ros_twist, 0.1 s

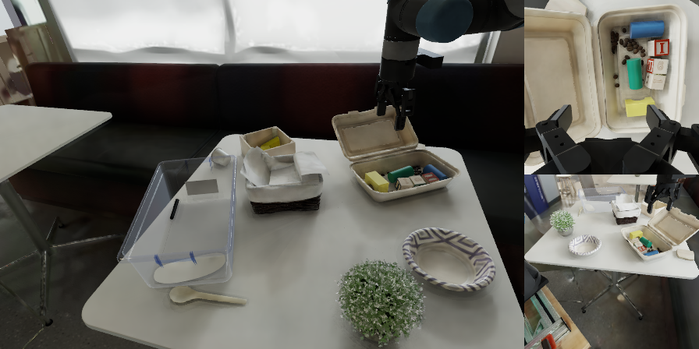R 521 -289 160, 0 0 -100, -76 65 0, 85. Camera 265 469 517, 57 -61 -55, -76 -64 -8

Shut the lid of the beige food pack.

twist: {linear: {x: 0.101, y: -0.106, z: -0.042}, angular: {x: 0.00, y: 0.00, z: 0.04}}
gripper: {position: 0.085}
